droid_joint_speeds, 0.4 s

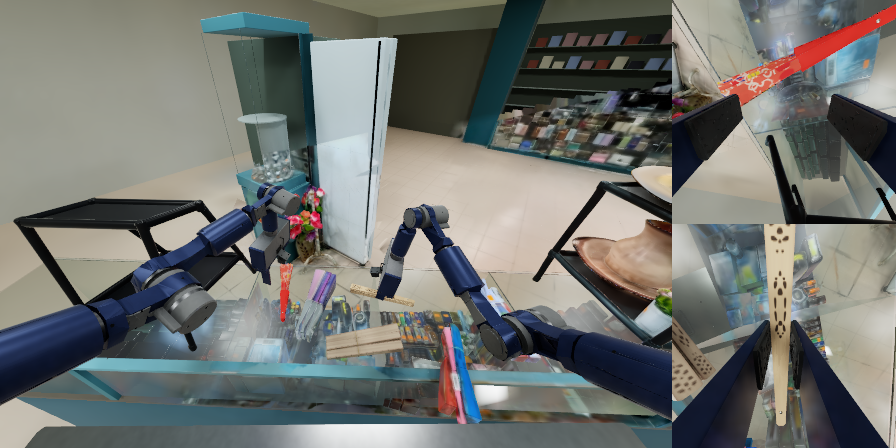R joints -43 95 76 -62 13 104 -55, 581 -147 50, 5 13 -99, 95 -31 0, 16. L joints -152 -110 122 -32 -12 94 75, 647 204 87, 7 11 -99, -95 31 -3, 85. Torso joints 646. Base. Camera 111 0 658, 82 0 -58, -1 -100 0

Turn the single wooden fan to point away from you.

[-0.02, 0.00, 0.02, -0.05, -0.06, 0.03, 0.22, 1.00, 0.00, 0.00, 0.00, 0.00, 0.00, 0.00, 0.00, 0.00, 0.000, 0.000, 0.000, 0.000]
